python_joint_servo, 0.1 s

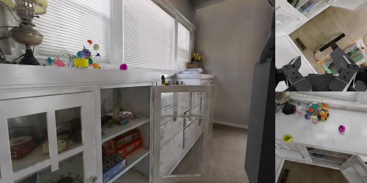R joints -204 -118 116 -89 -91 18, 325 -3 696, 0 -2 -100, -68 -74 1, 85. Camera 188 500 352, 48 -87 -11, -87 -49 0
arm.servo_j([-3.562, -2.053, 2.025, -1.554, -1.588, 0.321])
arm.gripper.move(0.085)

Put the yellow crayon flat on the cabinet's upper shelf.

arm.servo_j([-3.555, -2.024, 2.008, -1.563, -1.583, 0.268])
